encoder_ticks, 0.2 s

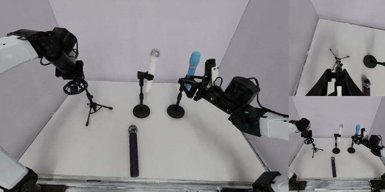R joints 30 70 38 35 -8 8, 344 -172 310, 78 62 4, -62 77 14, 73. L joints -17 95 101 -63 -13 -23, 404 321 275, 56 8 -82, 17 -99 2, 35. Camera -90 6 592, 76 0 -65, 2 -100 1
2392,2847,2480,2446,1955,2144,73,1860,3126,3192,1330,1897,1784,35

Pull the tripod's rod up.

2392,2847,2480,2446,1955,2144,72,1856,3157,3377,1181,1896,1790,0
